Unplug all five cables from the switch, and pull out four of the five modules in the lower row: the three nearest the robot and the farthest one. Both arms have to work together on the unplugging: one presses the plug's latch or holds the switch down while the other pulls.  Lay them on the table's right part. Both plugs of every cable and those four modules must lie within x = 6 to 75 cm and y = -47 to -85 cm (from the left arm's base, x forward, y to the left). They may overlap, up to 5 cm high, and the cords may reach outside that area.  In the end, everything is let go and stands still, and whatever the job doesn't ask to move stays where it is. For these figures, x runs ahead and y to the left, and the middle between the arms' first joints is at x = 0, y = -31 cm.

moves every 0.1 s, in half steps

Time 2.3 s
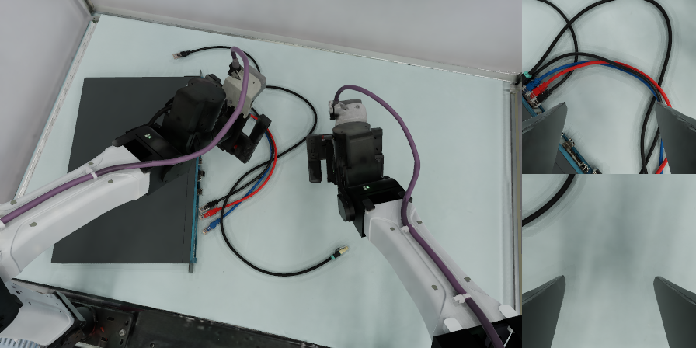C572 R541673314507574567599486505089 L491654328549561563576506435088

R476500511506488506460 L481504519496490502500
R453498522512474510460 L461508539495480504500
R423496539520458517468 L436512563490466508500
R399496554528444520494 L418506588490454508500
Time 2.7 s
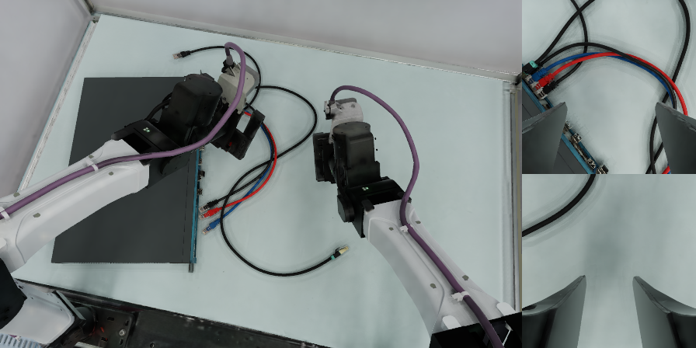C572 R538673315500572569599490511048 L487657330544565562579505439088

R381492564533434523500 L411498598490448508500
R368488565538428526500 L408496596490446508500
R363478566541426529500 L407500590487446509500
R360466570544426531500 L406504587486446510500
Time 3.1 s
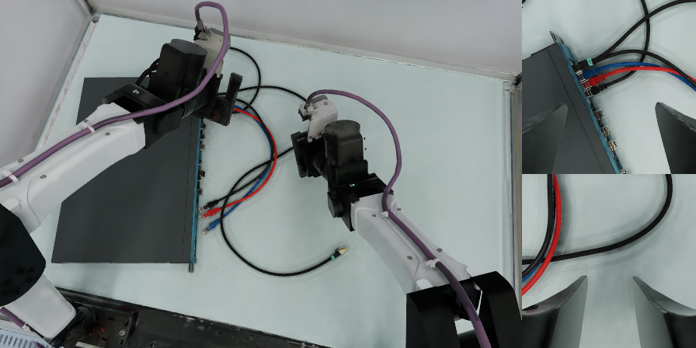C572 R522678323468563570591502540045 L472659347522570567593506463088

R364454572547428530500 L403508585485446512500
R368444570547430530500 L402510582484446514500
R395444554542444524500 L409516575484448514500
R419448538534458517500 L416522568484450514500
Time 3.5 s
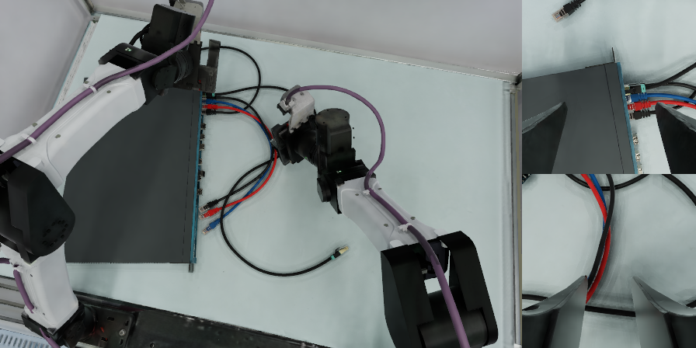C572 R507677331442548566577506563045 L459661362502576566599509487088

R446454522527472510500 L451534540488464511500
R461458516522480507500 L482540517492476509500
R473464513518486505500 L498528496496488507500
R478470512517490504500 L508504498501494503500
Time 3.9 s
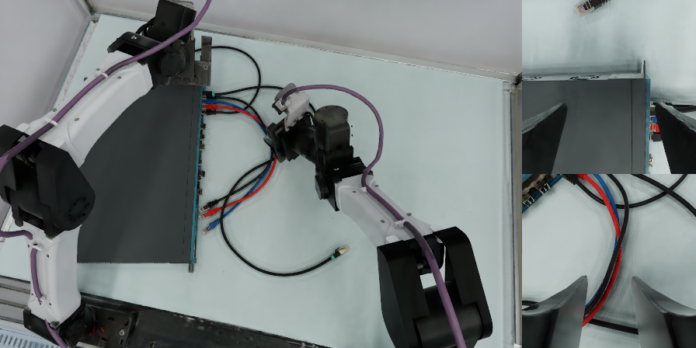C572 R504675332436544564572506569045 L454669366492579560599512498088

R480472513515492502500 L508488503504496500500
R480472513515492502500 L505484503506496502500
R484476511513492501500 L504484505505496503500
R487484509509494501500 L504484505505496503500
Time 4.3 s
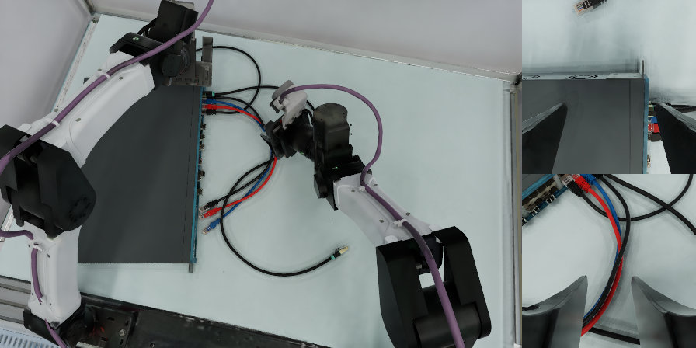C572 R502672333434540564570502571045 L454669366491579560599512499088

R493494503 L504486505
L504488505
R501504498 L501494503
R501504498
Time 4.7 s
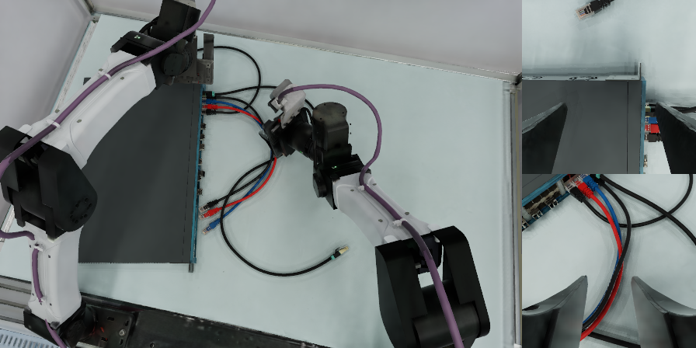C572 R501671334433538564569501572045 L455667366490578562599513500088

hold
R501504498
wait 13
R509520494490526494500 L503508502499502497500
R516536486481548488500 L505516503
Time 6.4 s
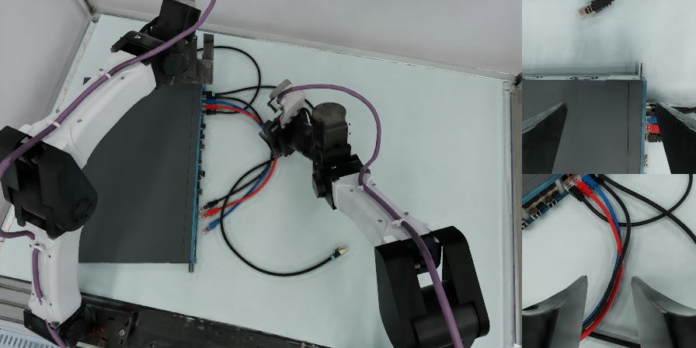C572 R501672333436540565572501570045 L455667366489578562599514500088

R518550483480556487500 L506526502
R524554482481554488500 L508536503
R531538496491540492500 L506544502
R533530507498530496500 L504554498
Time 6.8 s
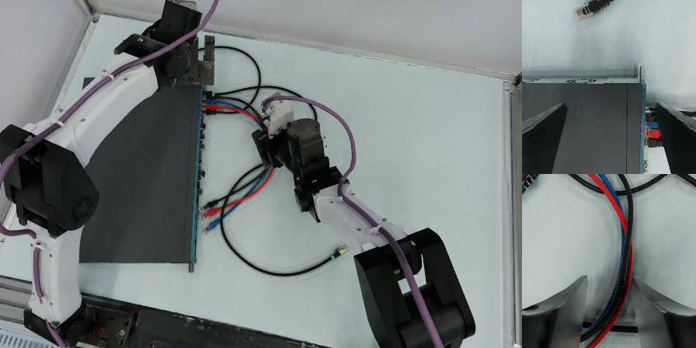C572 R500680330450550571583502556045 L455669367489578562599513500088

R530530509501520498500 L500558496
R522534507502512501500 L501556498
R516532505502510501500 L500546500
R513524506503508502500 L500536500
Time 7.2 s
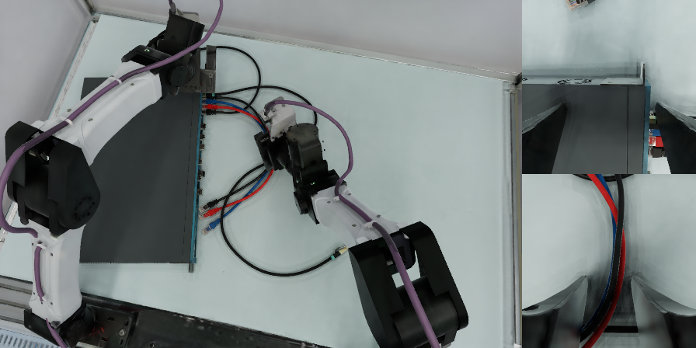C572 R502685330455551573585501552045 L455676366489578561599514500088

R514516504503508502500 L470560476488498504500
R513516501502508501500 L439588454475494513500
R515516498500506500500 L411620427460490522500
R515516498497506501500 L387652402445486527500
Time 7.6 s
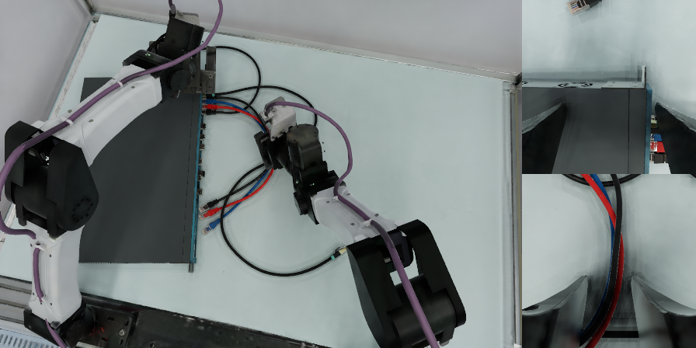C572 R502685331455549574586500552045 L454676367488576564599515501088

R514518497497506501500 L361682380431482534500
R514516497497506501500 L340712357419478538500
R514516497497506501500 L344710358420478537500
R514516497496506500500 L346704362420480537500
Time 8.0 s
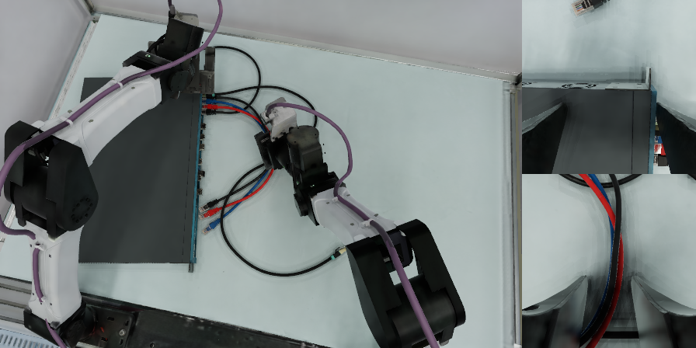C572 R502685331455548575586501551045 L453677367487575564599516501088

R510516495495504497500 L347704360420480537500
R509516494495504497500 L347704360421480535500
R509516494495502497500 L349704361421480535500
R509516494495502497500 L347704360420480537500
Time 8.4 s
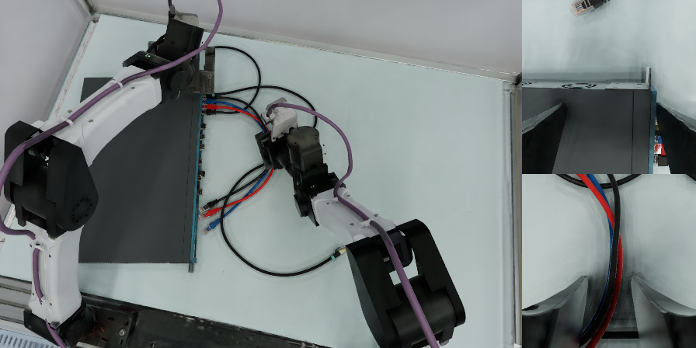C572 R502685331455547576586501551045 L453677367487575564599516501088

R509516494495502497500 L347704360420480537500
R507516493495502497500 L347704360420480537500
R506516494495502497500 L347704360420480537500
R506510494495502497460 L347704360420480537500
R506502494495502497460 L347704360420480537500
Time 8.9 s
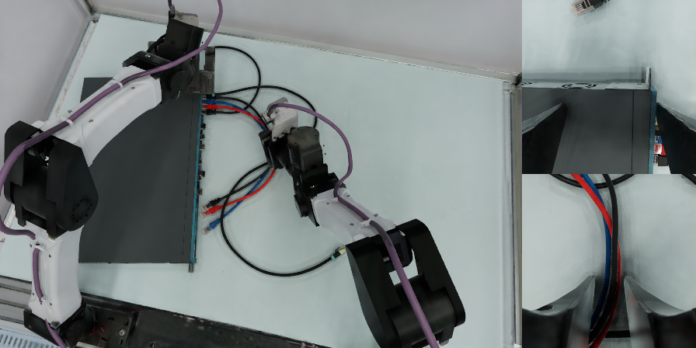C572 R504685332458547577588500548020 L453677367487575564599516501088

R503502492494498498470 L347704360420480537500
R496502488493494500493 L349704361420480537500
R496486495493494500493 L349704361421480535500
R499470502493494500493 L349704361420480537500
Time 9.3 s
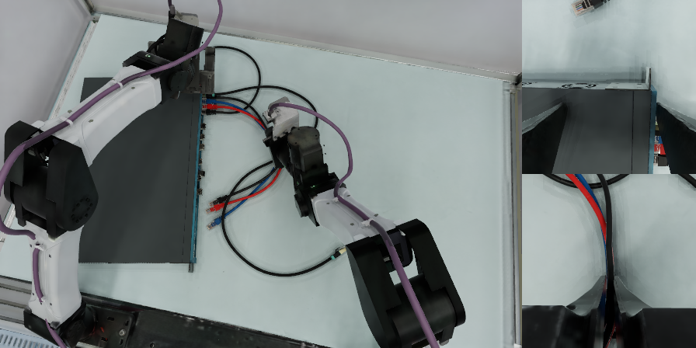C572 R504685332459548577588499547009 L453677367487575564599516501088

R505458525494502501493 L346702362421480535500
R514448549497512501493 L347704360420480537500
R521440575502522504493 L349702361421480535500
R523434598510532504493 L347704360420480537500
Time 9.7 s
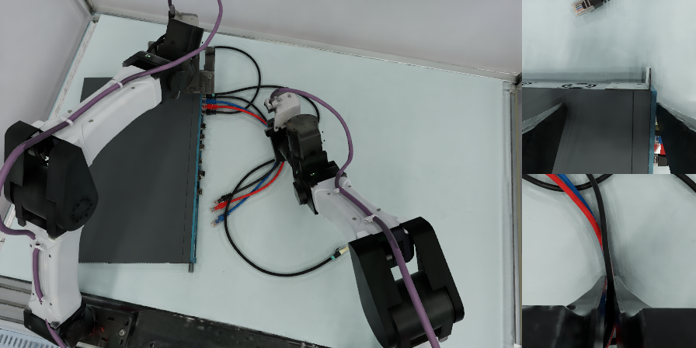C572 R506685337465554577591500541008 L453677367487575564599516501088

R523428609515536507493 L347704360420480537500
R522420614517538506493 L347704360420480537500
R553410603523534505493 L349704361421480535500
R584398592527532503493 L331718356414476538500
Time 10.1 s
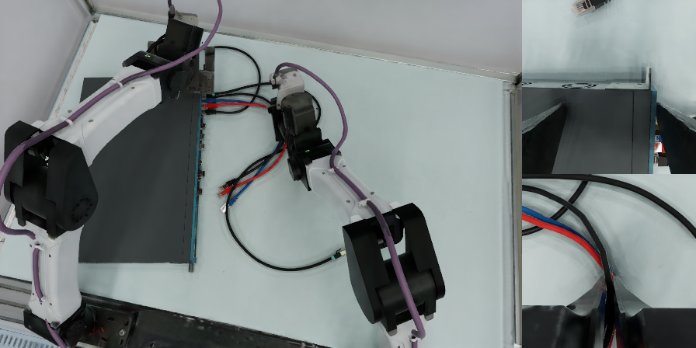C572 R510685347478556580596499527008 L453677367487575564599516502088

R637400576529538492493 L342714354417478537500
R693402576528552482493 L349704361420480537500
R749406571527568470493 L349702361421480535500
R805406569526584460493 L349704361421480535500
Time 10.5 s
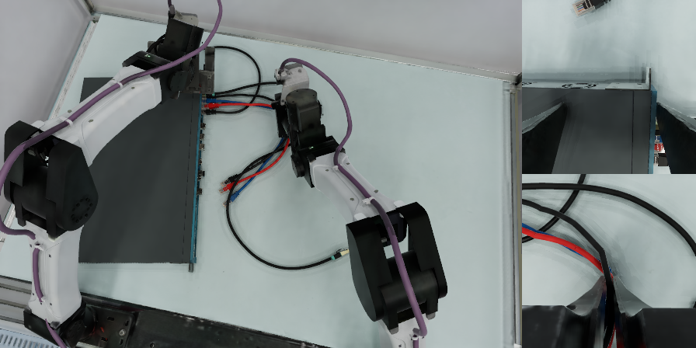C572 R512683349478555581597500526008 L453677367487575564599516502088

R857402557523600449493 L349704361421480535500
R913400545523616439493 L349704361421480535500
R906404541521614437493 L349704361421480535500
R902408536518614438493 L349704361421480535500
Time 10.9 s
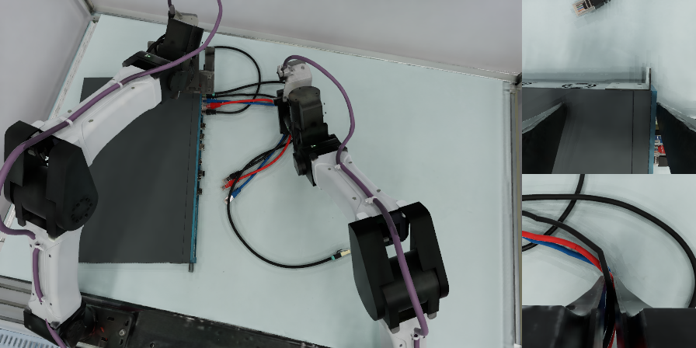C572 R514682351480553583597499524011 L453677367487575564599516501088

R958394522517632428492 L349704361420480537500
R934392516519628434489 L349704361420480537500
R927392514519626434488 L349704361421480535500
R925392515520628435488 L349702361421480535500
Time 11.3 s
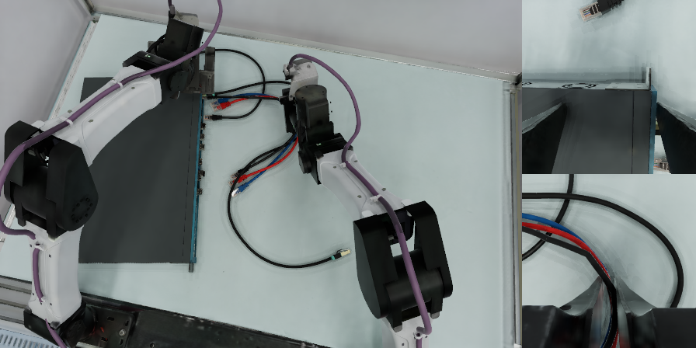C572 R520682352486553583598495520011 L453677367487575564599516501088

R925392515519628436490 L349702361421480535500
R947372499520632435492 L349704361421480535500
R751370487524578456494 L347704360420480537500
R564376503523528472495 L347704360420480537500
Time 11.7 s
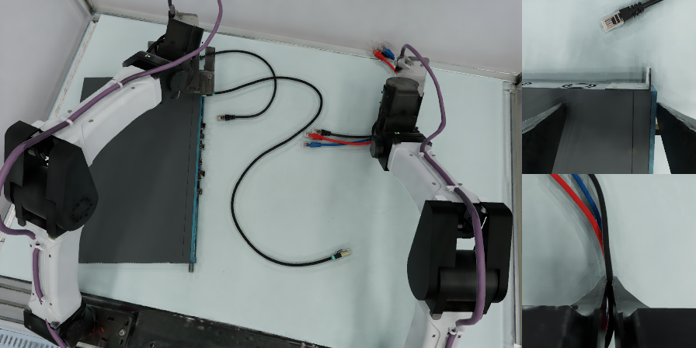C572 R586681349553549569584465459006 L453677367487575564599516501088

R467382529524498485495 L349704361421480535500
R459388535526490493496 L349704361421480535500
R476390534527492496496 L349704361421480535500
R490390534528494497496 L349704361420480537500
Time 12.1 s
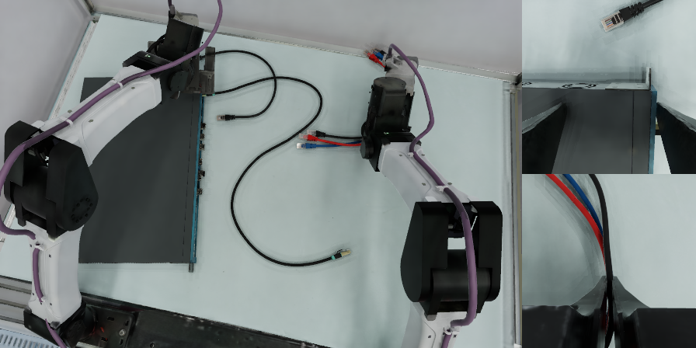C572 R582680349555548569583461461006 L453677367487575564599516501088

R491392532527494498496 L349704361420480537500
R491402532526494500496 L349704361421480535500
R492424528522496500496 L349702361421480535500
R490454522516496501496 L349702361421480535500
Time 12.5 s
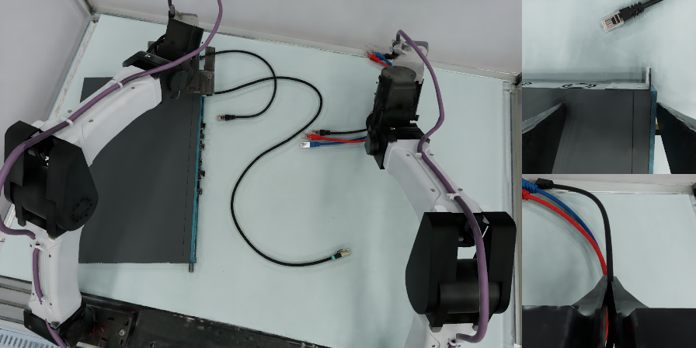C572 R582667353554539574583464458005 L453677367487575564599516501088

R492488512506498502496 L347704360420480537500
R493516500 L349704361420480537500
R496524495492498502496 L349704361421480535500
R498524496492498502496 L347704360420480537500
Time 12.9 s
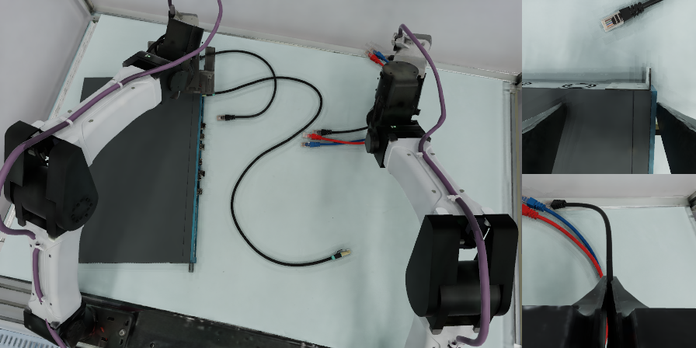C572 R581664354554536576584466457005 L453677367487575564599516501088

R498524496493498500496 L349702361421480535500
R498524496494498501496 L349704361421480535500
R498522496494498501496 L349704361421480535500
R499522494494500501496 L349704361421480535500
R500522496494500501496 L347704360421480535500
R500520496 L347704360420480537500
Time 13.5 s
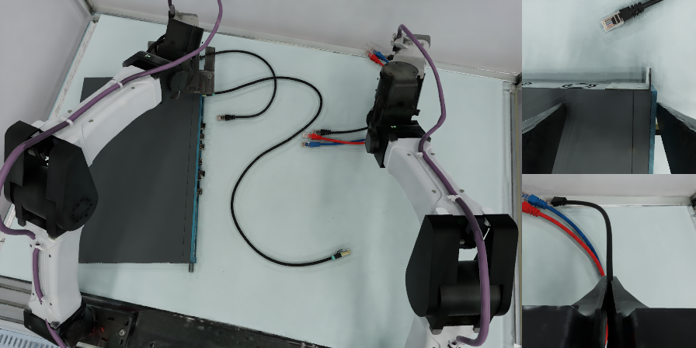C572 R581664354553537576584466458005 L453677367487575564599516501088

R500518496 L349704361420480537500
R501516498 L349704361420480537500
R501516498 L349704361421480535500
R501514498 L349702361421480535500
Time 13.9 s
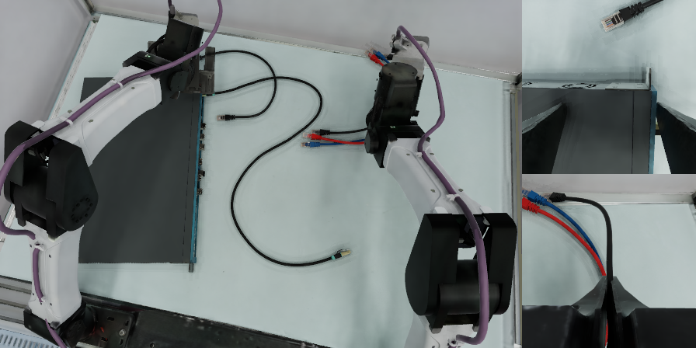C572 R581666354553538576584465458005 L453677367487575564599516501088

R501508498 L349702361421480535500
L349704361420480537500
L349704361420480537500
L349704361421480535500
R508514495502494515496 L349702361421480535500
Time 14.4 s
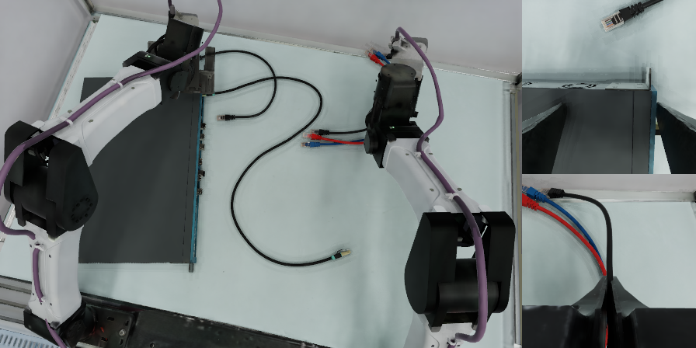C572 R581667354553539576584465459005 L453677367487575564599516501088

R516532494503488528496 L349702361421480535500
R523548491504480545496 L347704360420480537500
R534546491508478555496 L349704361420480537500
R530526498513480554496 L349704361421480535500
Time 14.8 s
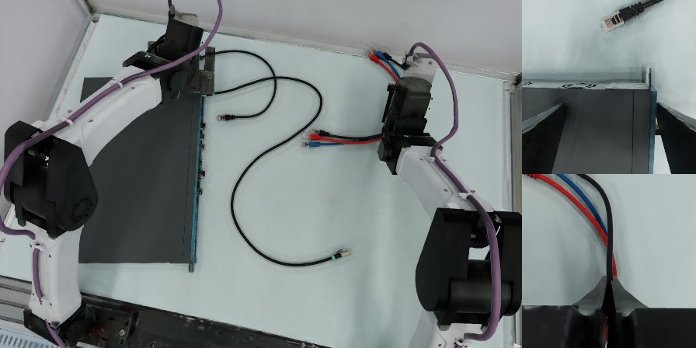C572 R584678350539551577592481466005 L453677367487575564599516501088

R516508505518480547496 L349704361421480535500
R497488512517484532496 L349702361421480535500
R489478514514488519496 L349704361420480537500
R487474513512492510496 L347704360420480537500
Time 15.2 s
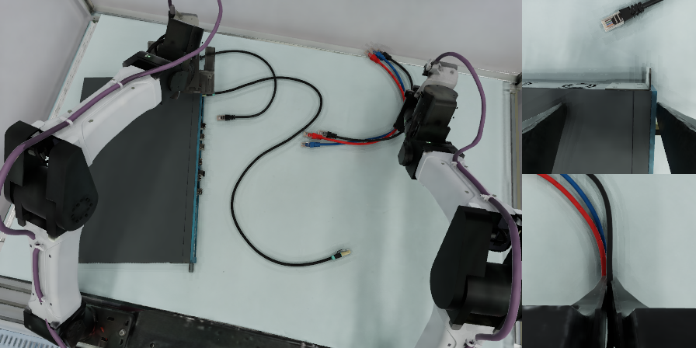C572 R587681350527554580595497470005 L453677367487575564599516501088

R491474511511496505496 L347704360420480537500
R496474510510498504496 L349702361421480535500
R499474509509498501496 L349704361420480537500
R500476507509498501496 L349704361420480537500
